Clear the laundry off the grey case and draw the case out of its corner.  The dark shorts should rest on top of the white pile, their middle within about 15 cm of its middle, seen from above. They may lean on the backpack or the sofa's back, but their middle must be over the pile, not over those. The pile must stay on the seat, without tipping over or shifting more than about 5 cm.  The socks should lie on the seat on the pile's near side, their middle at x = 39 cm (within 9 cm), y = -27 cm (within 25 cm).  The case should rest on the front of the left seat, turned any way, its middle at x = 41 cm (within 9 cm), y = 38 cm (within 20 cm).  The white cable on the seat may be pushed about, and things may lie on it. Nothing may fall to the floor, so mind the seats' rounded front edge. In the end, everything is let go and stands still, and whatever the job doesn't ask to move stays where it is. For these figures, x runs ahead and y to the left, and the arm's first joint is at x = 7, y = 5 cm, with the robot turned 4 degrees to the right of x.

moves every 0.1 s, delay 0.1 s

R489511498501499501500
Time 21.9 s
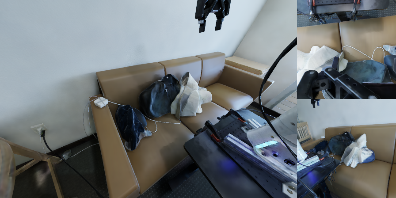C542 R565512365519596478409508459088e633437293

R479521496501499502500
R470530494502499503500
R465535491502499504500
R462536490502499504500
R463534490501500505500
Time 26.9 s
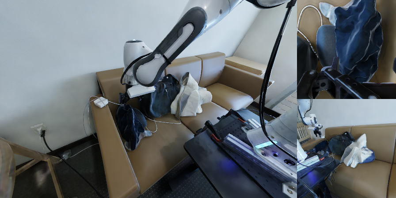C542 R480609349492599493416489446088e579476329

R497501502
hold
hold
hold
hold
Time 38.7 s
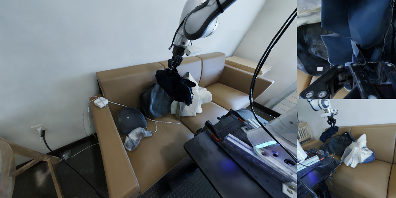C542 R548574404495600505425499434031e618446325

R548493523505495501490
R547493524505495501490
R547493524505496500490
R547494524506496500490
R546494523506496500490
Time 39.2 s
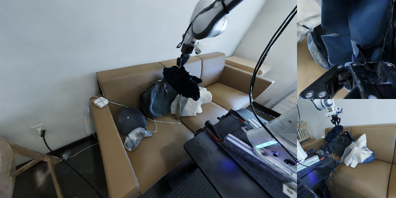C542 R563573414495599509429502429031e622445325

R546494523506495501490
R547494524506495501490
R546493524506495501490
R546493524506495500490
R545494524505495500490
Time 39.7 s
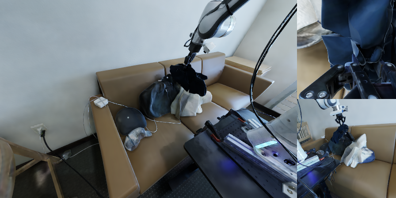C542 R578572425494599513434506425031e625445326

R544494524505496500490
R543496526506495501490
R542499529506495501490
R541502530506495500490
R538510532506495500490
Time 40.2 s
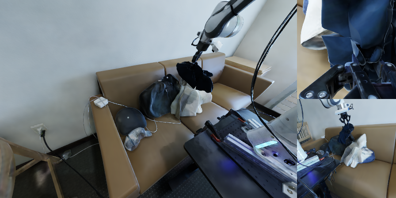C542 R594571434494598517439510422031e629445328

R535517533505496500490
R532522534504496501490
R524532532503498501490
R517539530503499501490
R511543528
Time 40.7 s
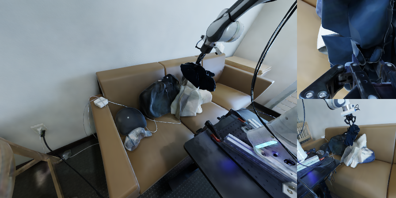C542 R606577444494598520443513419031e631449336

R506546525
R505544523
R504538521
R505532519
R505520515
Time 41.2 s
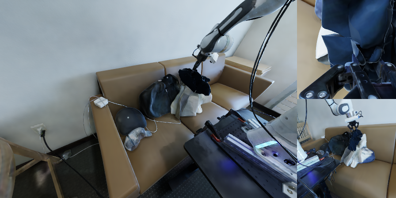C542 R607593450493598520443512419031e631458347

R505516513
R504514510
R503515508
R503514506
R503514506
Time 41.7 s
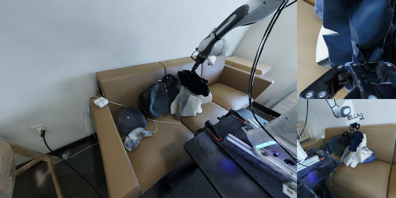C542 R607598453493598520443513419031e630462352

R503515505
R503516505
R503518505
R503519504
R503518503
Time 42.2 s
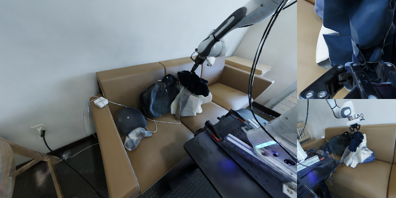C542 R607599454492598521443513419031e630463353

R504517502
R504516502502500499524
R504516502502500499524
R504516502502500499524
R504516501501500499516
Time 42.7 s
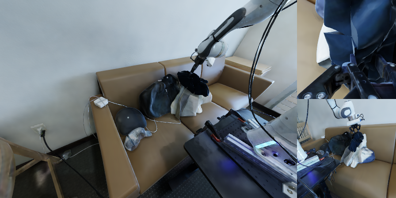C542 R607600455492597522442513419043e630463353

R502514500501499499507
R502510500
R502507499
R502506498
R502505498
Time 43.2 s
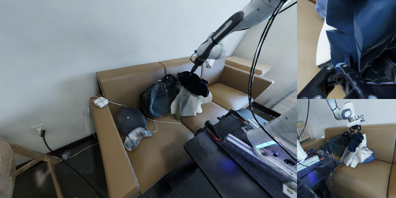C542 R607602455493597523443515419055e630465355

R502505498
R502505498
R502505498
R502505498
R502505498
R502505498
R502505498
R502505498
R502505498
R502505498
R502505498
R502499498
R502493498
R502487498
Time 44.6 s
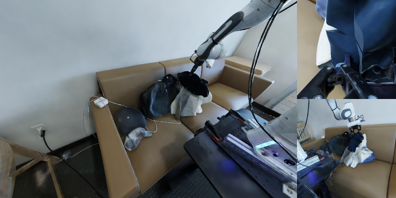C542 R607602455493597523443515419055e630465355

R502481497
R502460494
R503439490
R498424480
R493417468499499500500
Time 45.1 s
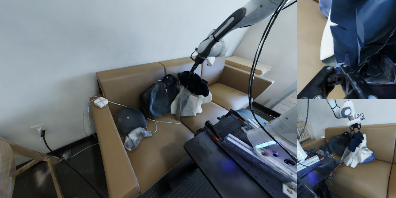C542 R607596456493597523443515419055e630462352

R494437465498499500505
R489459456497497499505
R484478450497494499500
R479488447496491498500
R476493445497490498505
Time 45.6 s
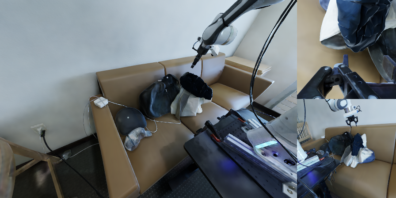C542 R601580449492597522448515416060e631452340

R476493446498489497505
R477494447498489497500
R478494449499489497500
R478494450500489497500
R478494451500489497500
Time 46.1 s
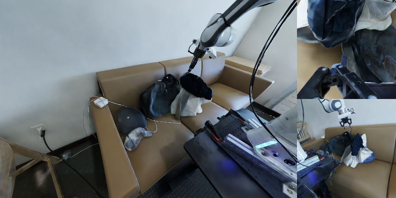C542 R589582433491598517460512409065e628448334

R478494451501490498508
R478495452501490498508
R478495453501490498506
R478495453501490497505
R478496454501490497505
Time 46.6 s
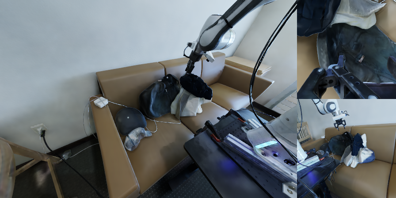C542 R578584418491599514473511404074e625446330

R478496454501490498505
R478497455500491498505
R478498456500491498500
R478498457501491498500
R477500458501492498500
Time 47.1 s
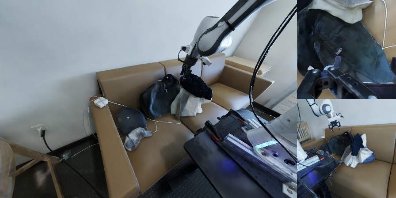C542 R566587403492599511488509401083e622445326

R476501459501492498500
R476502460501492498500
R475503461501492498505
R474506463500491498505
R473508464500491498500
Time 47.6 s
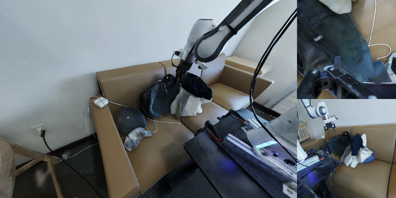C542 R554590389493599509501509400086e618445324

R472511465500491498500
R471512466500492498500
R469512468500492499500
R467513470499492499500
R466514472499492499500
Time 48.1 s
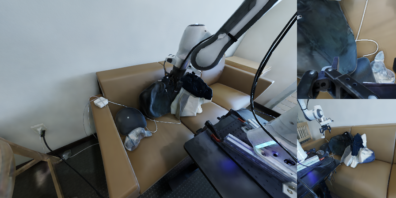C542 R543595376495600506515507401088e613448325

R465515473499492499500
R465516474499492499500
R465516474499492498500
R465517474500491498500
R465517474500491498500
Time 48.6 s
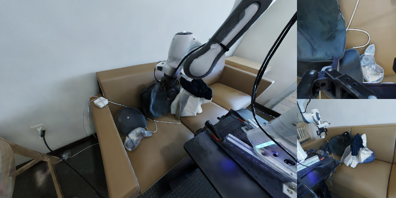C542 R530602365495600504528505404088e605453328

R466517475500492497500
R466517476499492497500
R467517478499492496500
R467518479500491496500
R467519478500490496500
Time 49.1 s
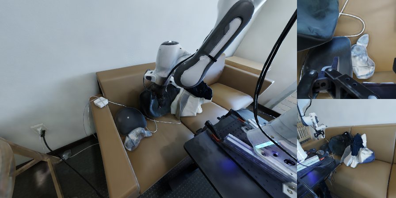C542 R517610354496600501540503409088e595460331

R467521478500490497500
R467523479499491497500
R468524480499491497500
R470528483500493497500
R472532484500496498500
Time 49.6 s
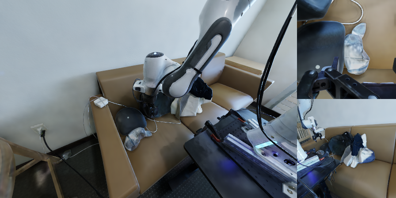C542 R505619344499600499551500414088e586470332

R475532487
R482524494
R486521498
R489516501
R490514502503501499500
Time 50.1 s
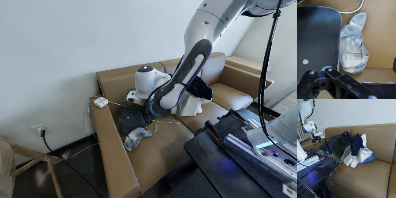C542 R498631338500600498555498416088e578481332

R491511502503501500500
R492509502
R493506502
R493504502
R493503502
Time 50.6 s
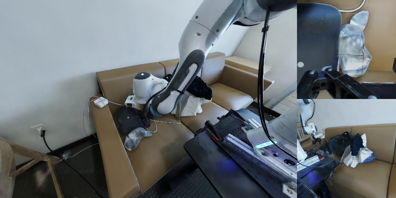C542 R497638337501600498555498417088e574487332

R492502502
R492502502
R493499503
R494497503
R495494504
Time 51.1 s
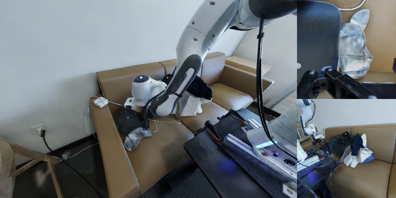C542 R496641336501600499555498417088e573489332

R495493504
R496492504
R496492503
R497493503
R499494502
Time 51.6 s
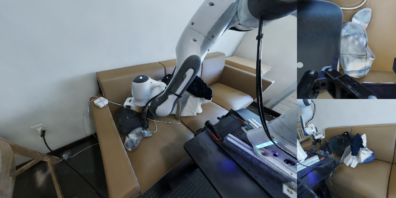C542 R495641337500600499555499416088e573490332

R501494501
R502495501
R502496500
R504497500
R504499499
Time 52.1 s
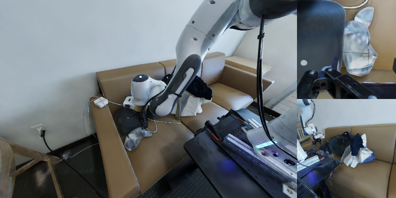C542 R493640337500600500554501416088e572489331

R505500499
R503500499
R502500499
hold
hold
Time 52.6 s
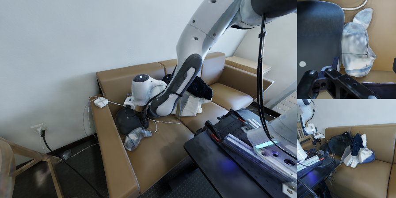C542 R495640337500600500554500416088e573489331

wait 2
R499515499500501500500
R497530498500502500500
R496537498
R493548497499502501500
R489555497499503501500
R487552498
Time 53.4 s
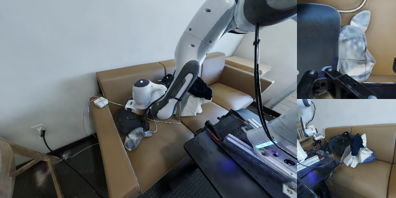C542 R497647336502600500552499415088e571493331

R486550499
R486545500
R487535501
R488531502
R489527502
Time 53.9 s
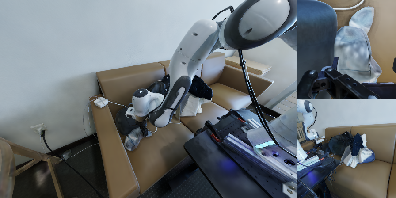C542 R496660335502600499551498414088e567504330

R490526502
R491522502
R491521501
R492520501
R492520501
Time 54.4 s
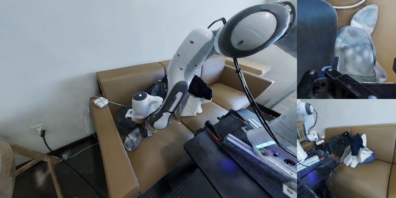C542 R495664335502600500551499414088e567509330

R492521501
R493521501
R493519501
R493516501501500502460
R493513501501500502460
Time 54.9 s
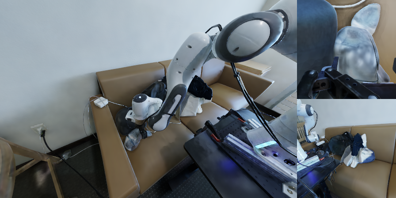C542 R495667335502600500551499414087e566512330

R493511501501500501460
R494511501500500501460
R494511501500500501460
R496511501500500501460
R498510499500500500460
